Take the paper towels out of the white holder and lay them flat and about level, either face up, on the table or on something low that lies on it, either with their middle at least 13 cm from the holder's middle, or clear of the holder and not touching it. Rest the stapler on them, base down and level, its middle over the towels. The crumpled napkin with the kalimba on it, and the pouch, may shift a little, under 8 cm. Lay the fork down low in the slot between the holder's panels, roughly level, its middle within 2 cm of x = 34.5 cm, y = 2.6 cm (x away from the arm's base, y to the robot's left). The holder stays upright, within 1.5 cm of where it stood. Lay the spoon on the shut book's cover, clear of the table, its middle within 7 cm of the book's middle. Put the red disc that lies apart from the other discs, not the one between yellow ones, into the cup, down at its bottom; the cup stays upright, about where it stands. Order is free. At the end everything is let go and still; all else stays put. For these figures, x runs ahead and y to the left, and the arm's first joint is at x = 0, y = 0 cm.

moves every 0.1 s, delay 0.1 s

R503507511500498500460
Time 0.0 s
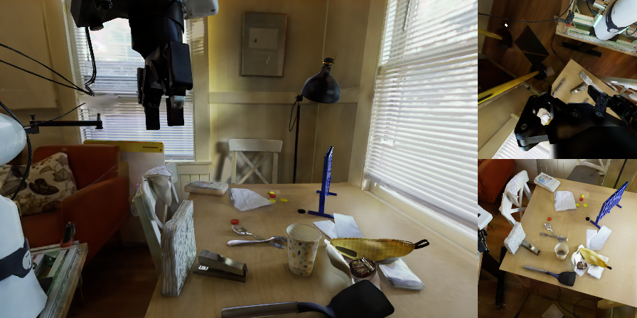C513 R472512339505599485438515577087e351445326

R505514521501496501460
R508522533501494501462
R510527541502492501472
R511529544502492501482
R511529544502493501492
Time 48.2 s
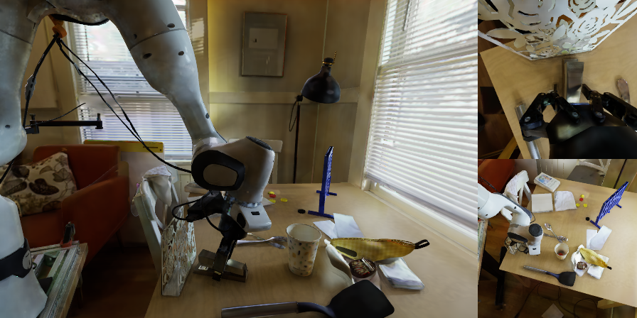C513 R490606382474597505524501597064e434451356

hold
hold
R500500500501500500460
R500500499500501500460
R500500499500501500460
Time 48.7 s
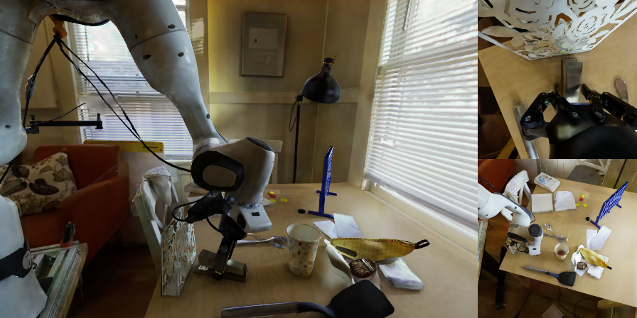C513 R490606383475597506524500597056e435451356

R500500499500500500460
R500500500500500500460
R499500500500500500464
R499500500500500500464
R499500500500500500464
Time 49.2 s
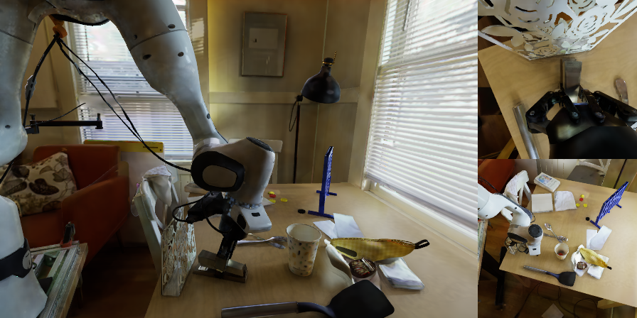C513 R490606383475597506524500597035e433450355

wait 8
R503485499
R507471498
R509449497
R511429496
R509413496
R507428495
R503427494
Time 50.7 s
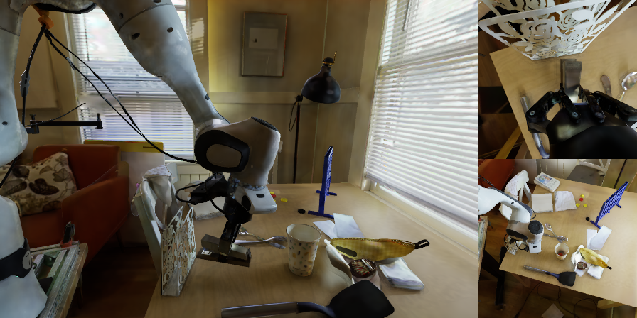C513 R493592384475596508524498597035e427446353

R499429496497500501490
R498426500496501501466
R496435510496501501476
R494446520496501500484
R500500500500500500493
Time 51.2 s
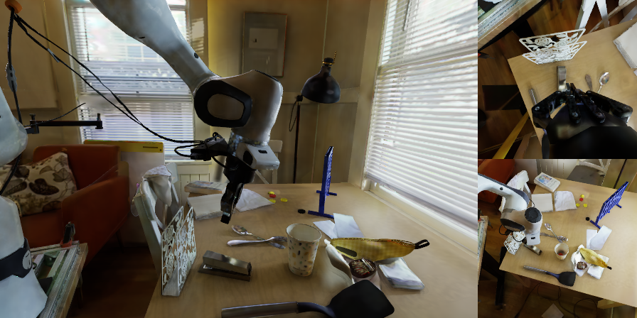C513 R493569386476597509524497597003e414440350

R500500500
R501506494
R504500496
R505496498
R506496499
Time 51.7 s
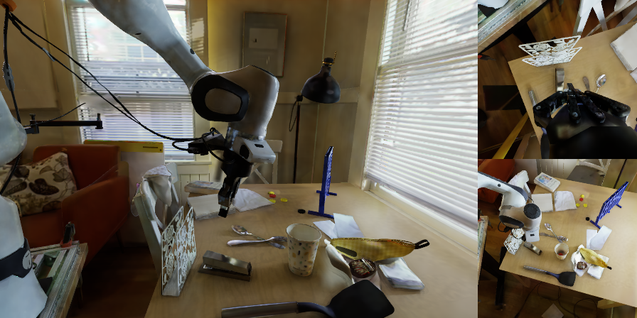C513 R491568388475596509524497597000e412439349

R506496499
R514505493499500500540
R521514489499500500540
R527523485498499500540
R530530484497498501540
R524538487497498501540
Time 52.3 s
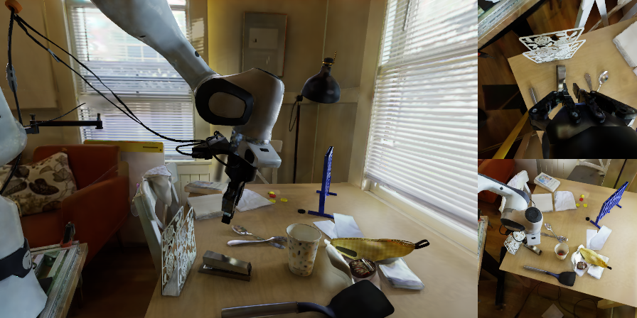C513 R495572384476597510524497597030e417441350

R517544491496498501533
R507548495497498500524
R500549498497498500515
R496546500497498500505
R493541502
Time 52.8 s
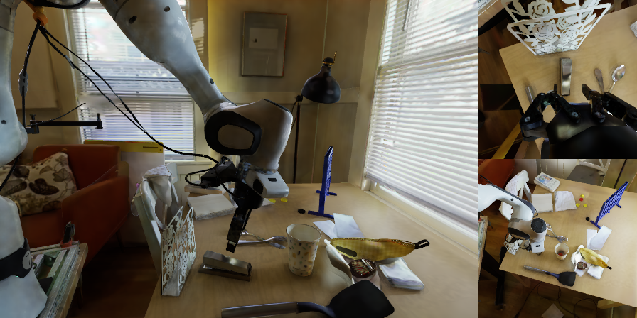C513 R498587382475597508524498597064e426446353

R493534503
R494527504
R495522503
R496518503
R496515503
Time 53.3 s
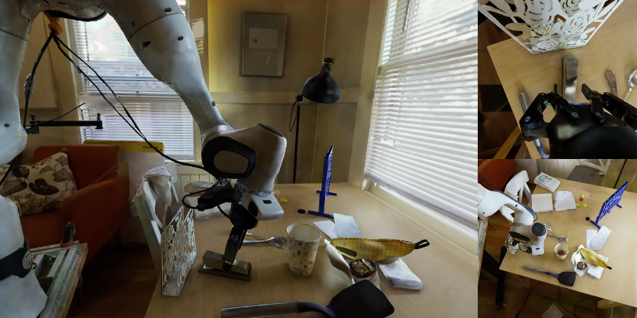C513 R496599382475597506524500597063e433450355

R497512504
R497511504
R496511505
R496511505
R496510505
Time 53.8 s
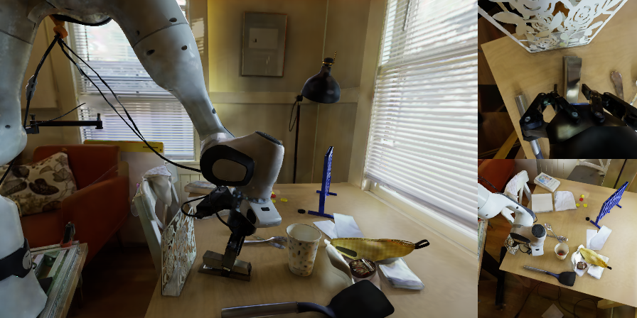C513 R495603382475597506523500597063e435451356

R497507505
R498505504
R498503504
R499502504
R499501504
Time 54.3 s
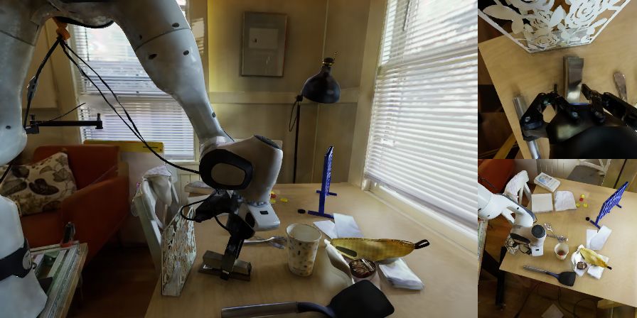C513 R494605382475597506523500597063e436452356

R498501504
R498501504
R499501503
R499501502
hold
hold
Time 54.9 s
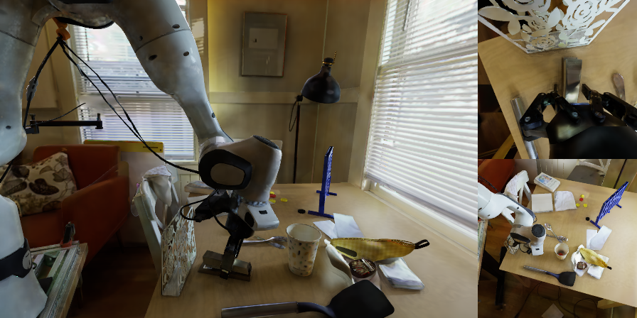C513 R494605383475597506523500597063e436452357

R500502500
R500503500
R500503500
R500502500
R500501500500500500460
R501500500501500500460
R501500500501500500460
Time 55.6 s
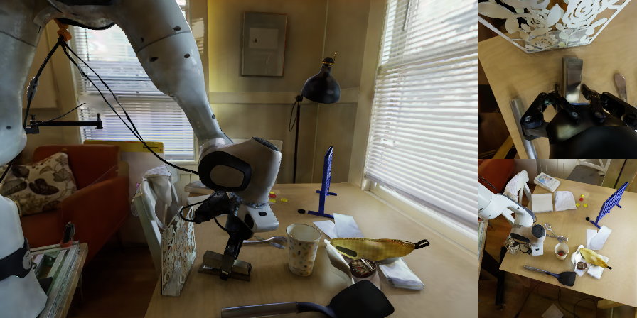C513 R494606383475597506523500597055e436453357

R501500500500500500460
R500500499500500500460
R500500499500500500464
R500500499500500500464
R500500499500500500464
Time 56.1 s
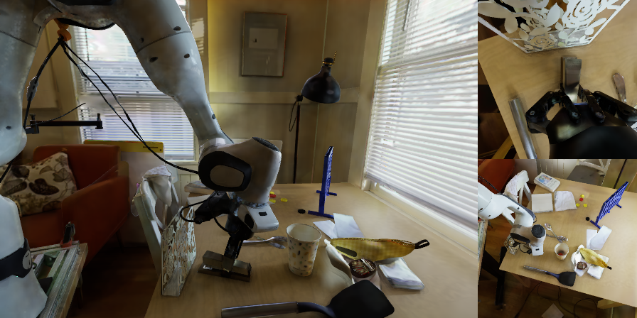C513 R494606384475597506523499597035e436452357

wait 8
R500485499
R500471499
R500449499
R498428499
R497413499
R496428497
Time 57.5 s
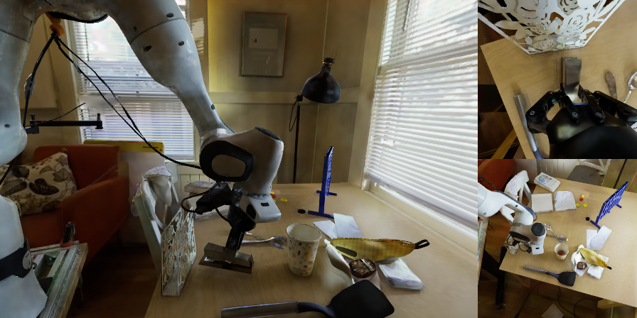C513 R495598384475597508523498597035e432449355

R494428495
R492430497497501501490
R490427500497501501490
R490433512497501501490
R490441523497501500490
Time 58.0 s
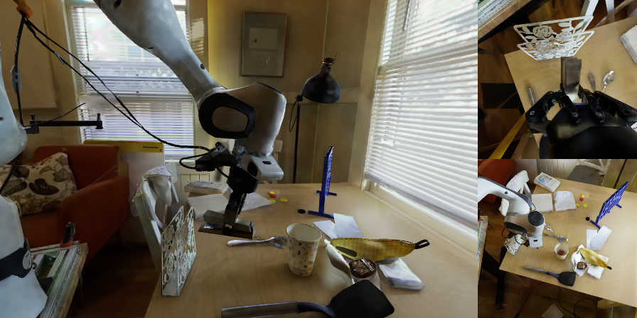C513 R495572385475597509522497598035e418441351

R488458534497501500490
R487472541497501501490
R486485544497501501490
R487492545497501502490
R489498546498502502490
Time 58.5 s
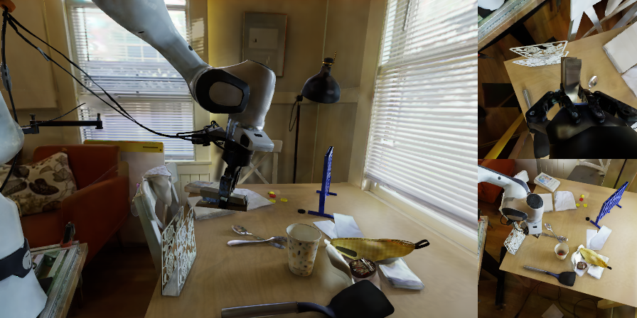C513 R490565399476597507521498598035e412439352

R492502548498502502490
R495506549
R496508551
R497509552
R497508552500503500490
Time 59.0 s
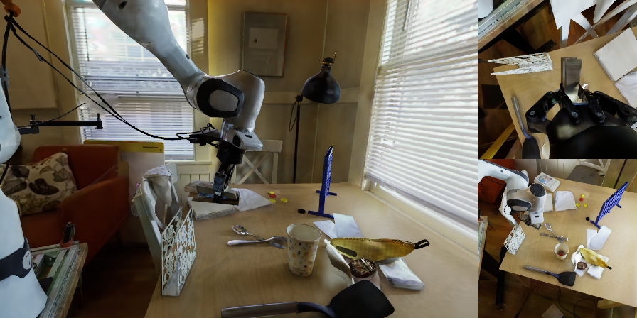C513 R486568413475597505520500598035e415441356

R496508553500503500490
R496507553501503500490
R496508553501503500490
R496508553500503501490
R495508553
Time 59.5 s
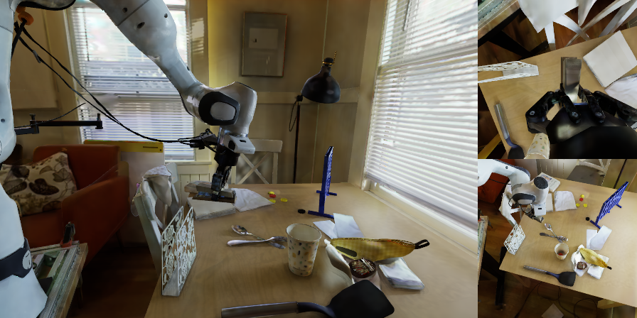C513 R483573429476597506521500598035e420445363

R495508554
R496509554
R496509554
R496509553
R496510553
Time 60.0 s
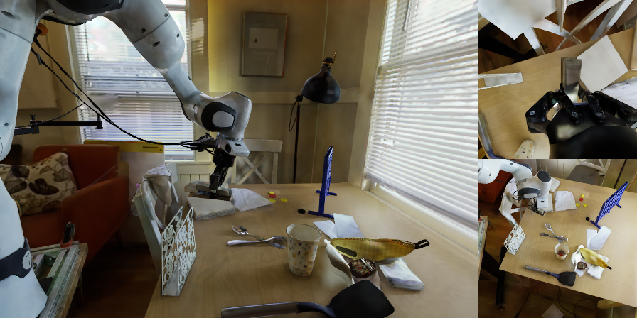C513 R479579446475597506521499598035e425450370

R496510552
R496510552
R497510552
R497510552
R498511552
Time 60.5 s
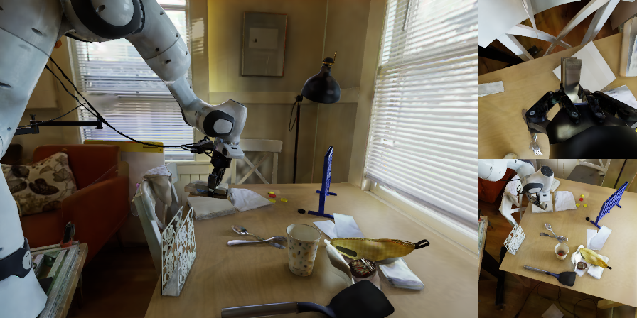C513 R475584462474596507522499598035e429457378

R498511551
R500507538
R501512531
R502514524
R502516520
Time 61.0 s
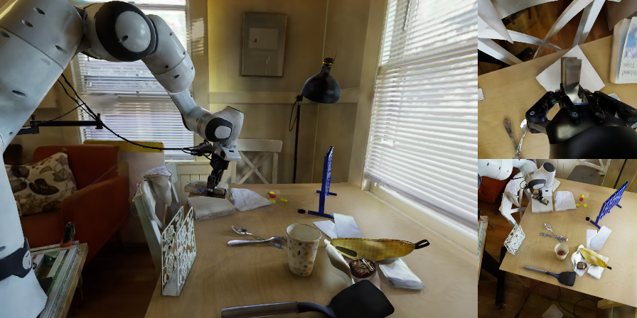C513 R473589476474596507522499598035e432464386

R502511516
R503510513498501498490
R503508510498501498490
R504507508498501497490
R503507507498501497490
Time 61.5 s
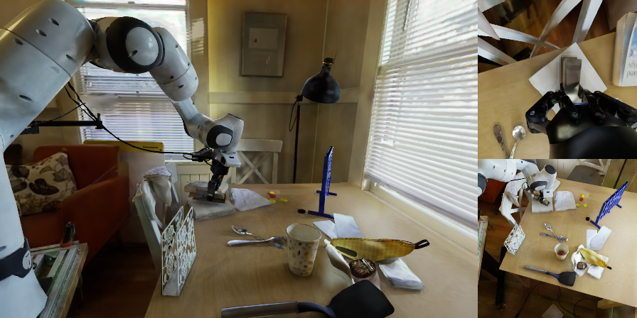C513 R473596479473596507522499598035e434469390

R503505506498501498490
R503505506498501498490
R503505506498501498490
R503505506498501498490
R503502506498501498490
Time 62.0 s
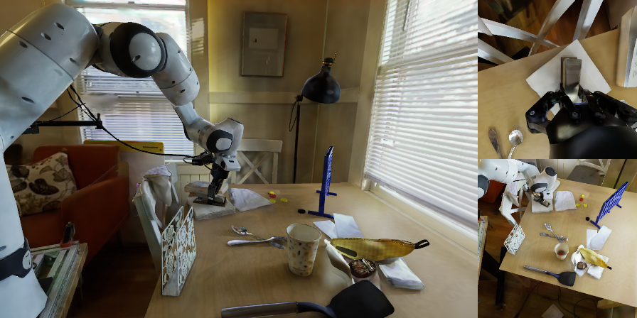C513 R473600479473596507522499598035e435471391

R503500505498501498490
R503499505498501498490
R503499505498501497490
R503499505498501498490
R503499505498501498490
R502499504498501498520
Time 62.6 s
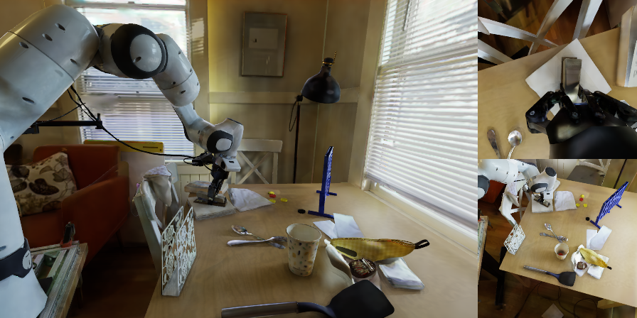C513 R473600480474596507523499597035e435471391

R502500503499500498520
R501500501499500499520
R501501499499500500514
R500502497499500500505
R500502496
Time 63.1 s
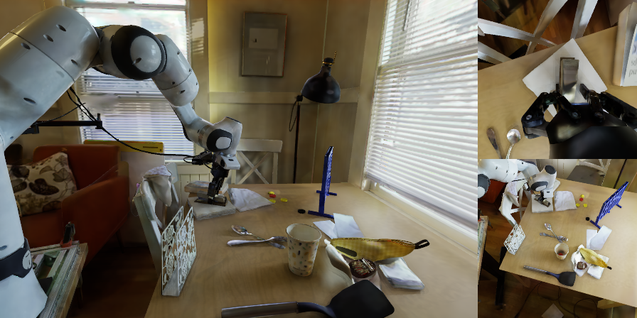C513 R474599482476597507523499597055e434472392

R499502497
R498501498
R498500498
R498499499
R498499499
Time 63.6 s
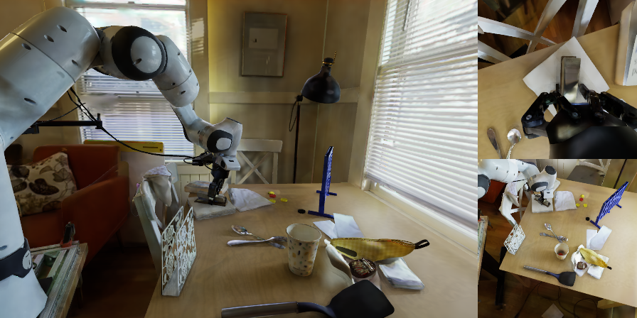C513 R474600481476597506523500597055e434472392

R498499499
R499499499
R499499499
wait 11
R503484498
R507470497
R513452495
R518440493
R525449486500499500486
R530462480500498500486
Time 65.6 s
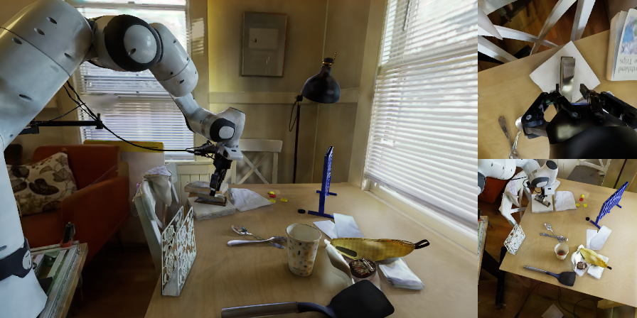C513 R477588480475597506523500597054e433468389

R534483473501496500489
R536498470501495500500
R537505469501494500500
R536507470500494500500
R536506472501494500500
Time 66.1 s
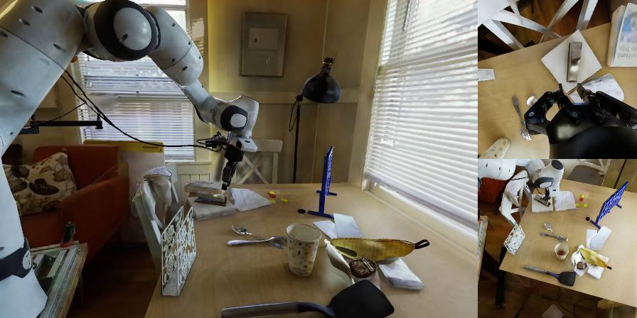C513 R489580469476597505520500598041e435464383

R537506474501494500500
R538507475501494499500
R539508475501494499500
R539509476501494500500
R539509476501494500500
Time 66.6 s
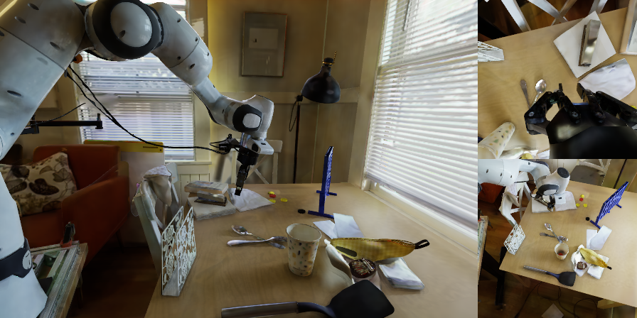C513 R502580456477597503514500599041e438465380

R540509476501494500500
R541509476501494500500
R541510476501493500500
R541510476501493500500
R541510476501493500500
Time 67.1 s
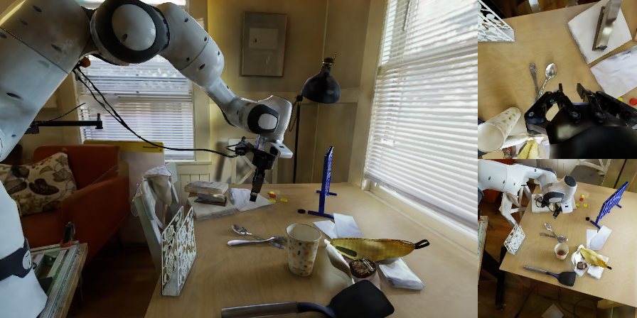C513 R515581444477597502509501600041e443468377

R541510476501493500500
R542510476501493500500
R542510476501494500500
R542511476501494500500
R542511476501494500500
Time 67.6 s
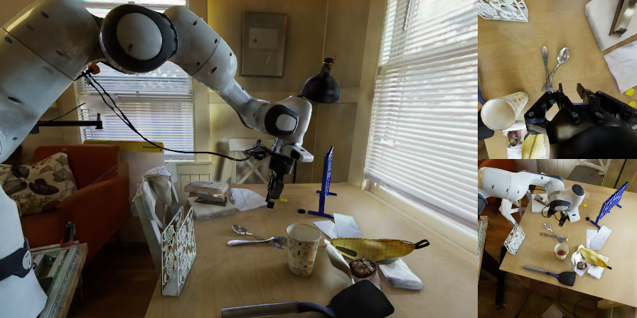C513 R530582432477597500502501600041e449473374

R532511485501495500500
R530511487501495500500
R528510488501495499500
R528509488501495499500
R522509492501496500500
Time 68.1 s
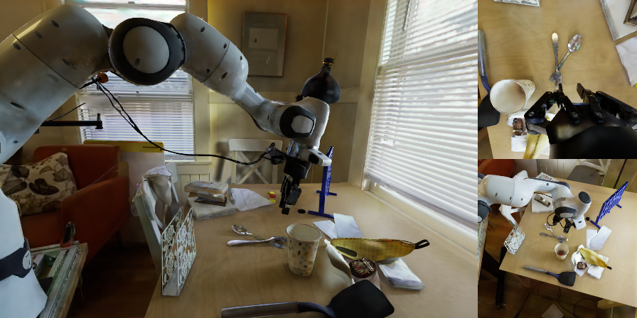C513 R539583424477597499498501600041e453478372

R520509493501496500500
R518509494501496500500
R518509494501496500500
R517509495501497500500
R516509495501497499500
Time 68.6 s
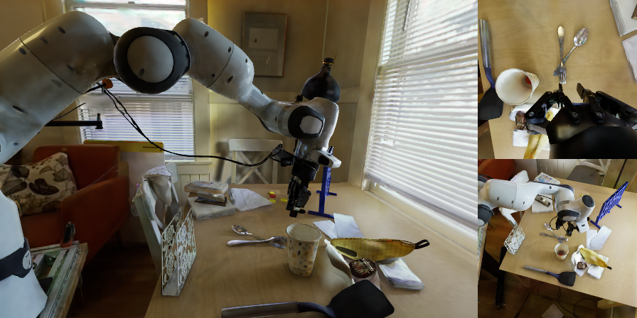C513 R543583421477597498496501600041e455481371

R515509495501497499500
R514509495501497500500
R513509496501497500500
R512509498
R510509499
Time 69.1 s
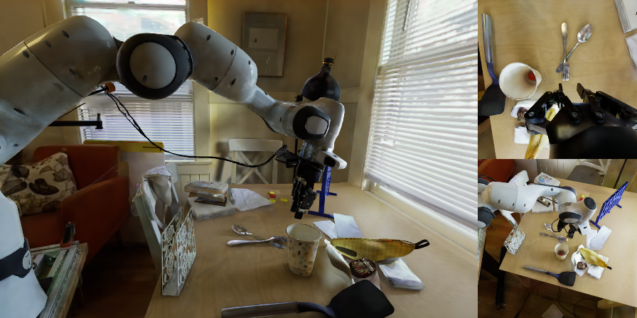C513 R546583418477597498495501600041e457484371

R508508500
R507508501
R506508501
R506508501
R505507501
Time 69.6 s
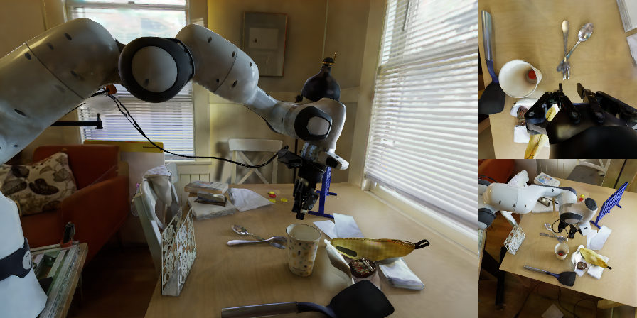C513 R547584418477597498494500600041e458485371

R504505500
R502503500
hold
hold
R499498500
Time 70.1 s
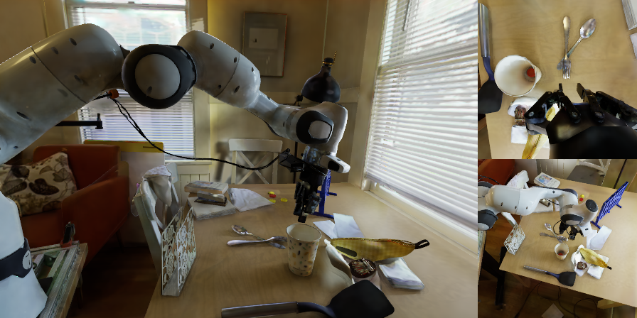C513 R549586418478597498492500600041e458488371

R499498500
R498499500
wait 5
R493510501
R488521501
R486532502
R488536503
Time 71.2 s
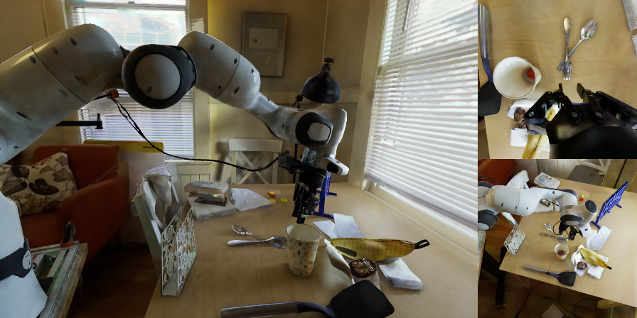C513 R547589418477597498492500600041e458488371

R490533503
R494529503
R496525503
R498521504501502498500
R499518504501502498500
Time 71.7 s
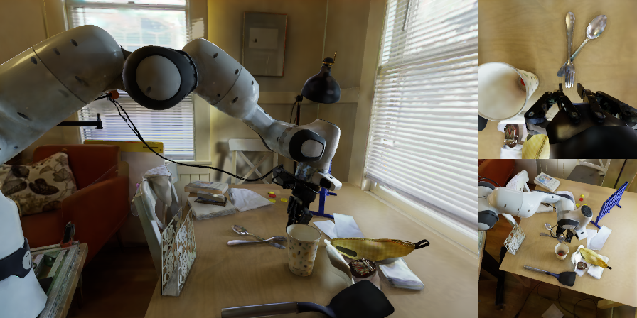C513 R543599417476597497492501600041e459488371

R501516505501501497500
R501515505501501497500
R501514505501501497500
R501514505
R501514505
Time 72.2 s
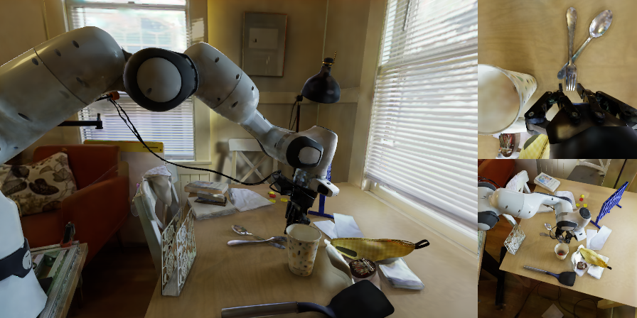C513 R542603417476597497492501600041e459489372

R502511504
R503509504
R503506504
R504505505
R504505505
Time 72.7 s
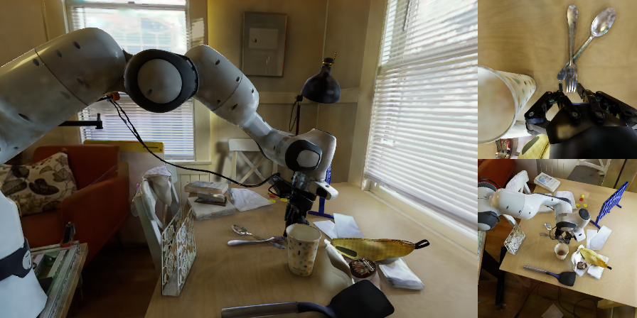C513 R541605417476597497492501600041e459489372

R503505504
R502505504
R501504502
R501502501
hold
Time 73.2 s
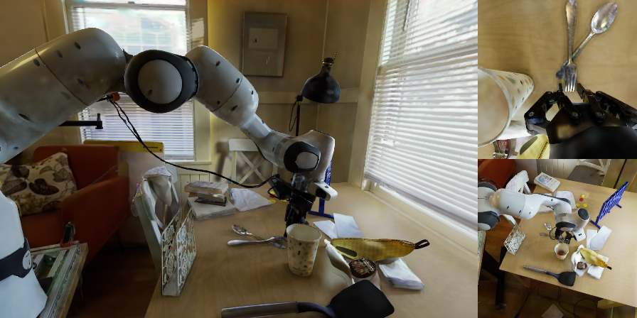C513 R542606419478598498492500600041e459490372

hold
R500499500500501501460
R500499501500501501460
R500499501501500501461
R500499501501500501472
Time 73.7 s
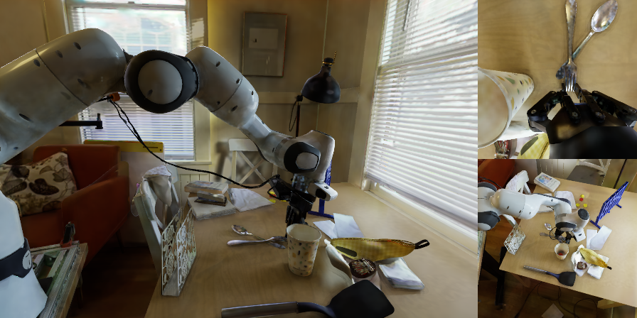C513 R542606418478598498493500600023e459490372

R500499501501500501476
R500499501500500501476
R500499500500500501476
hold
hold
hold
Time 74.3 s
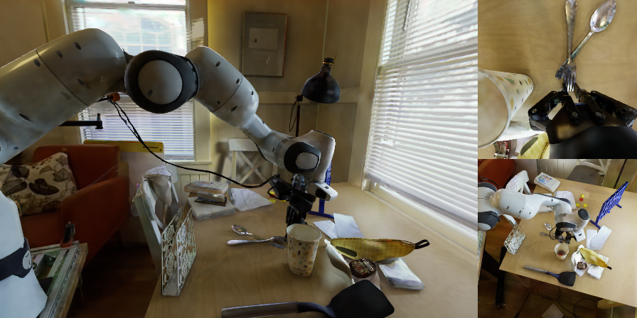C513 R542606419478598499494500600023e459490372

hold
hold
hold
hold
hold
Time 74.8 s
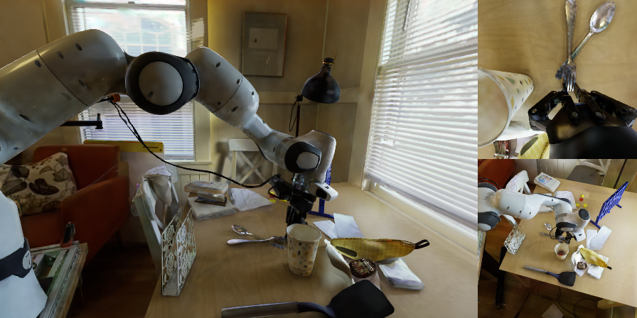C513 R542606419477597498494500600023e458489372

hold
R499485500
R499469501
R489457505500495499490
R479448510500491499490
R465453515499486499490
R454462516498483499490
R447472515498481499490
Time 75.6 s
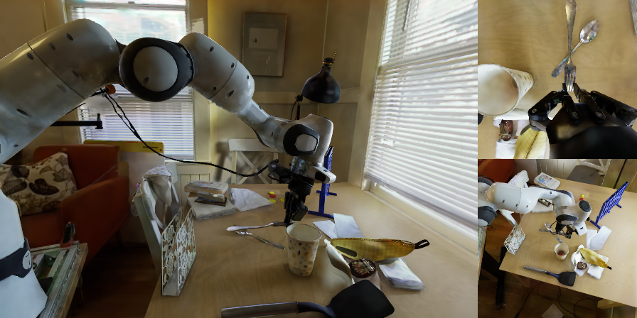C513 R540594423478598498486499599023e456484373

R446477512497480499490
R448479511497480498490
R451479511498480497490
R452479511498480496490
R453479511498479495490
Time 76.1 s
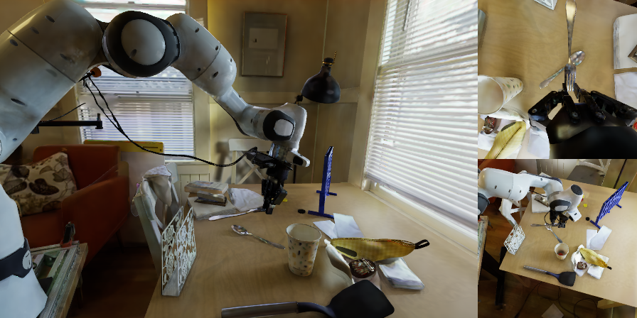C513 R524586432478597491465500594023e448473376

R453479512499479495490
R453479512499479495490
R454478512499479496490
R455479512498479496490
R456479512498479497490
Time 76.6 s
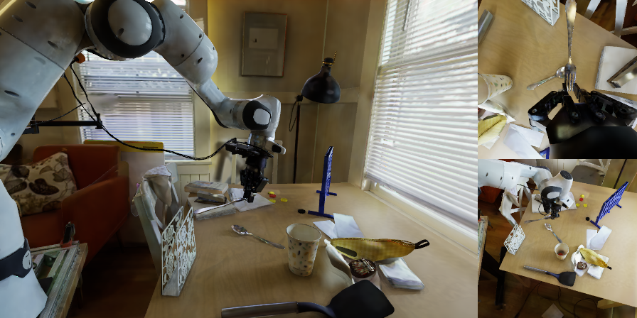C513 R508580440481597486444502583023e439464377

R455479512498478497490
R455479511497478498490
R455478510496479498490
R455478510496478498490
R456479510496477498490
